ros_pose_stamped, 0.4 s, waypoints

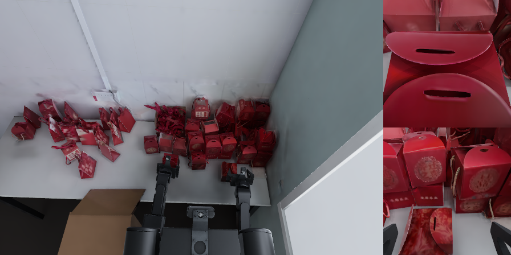R 439 -235 179, 93 -2 -37, -2 -100 -1, 99. L 495 165 95, 76 -10 -64, -13 -99 0, 86. Camera -113 43 1385, 57 0 -82, 3 -100 2
right_pose: {position: {x: 0.4390, y: -0.2354, z: 0.1793}, orientation: {x: 0.826, y: -0.012, z: 0.563, w: 0.003}}
right_gripper: {position: 0.0993}
left_pose: {position: {x: 0.4945, y: 0.1652, z: 0.0951}, orientation: {x: 0.904, y: -0.060, z: 0.423, w: 0.029}}
left_gripper: {position: 0.0855}

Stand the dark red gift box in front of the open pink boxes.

left_pose: {position: {x: 0.5396, y: 0.1861, z: 0.0678}, orientation: {x: 0.906, y: -0.022, z: 0.422, w: 0.011}}
left_gripper: {position: 0.0804}
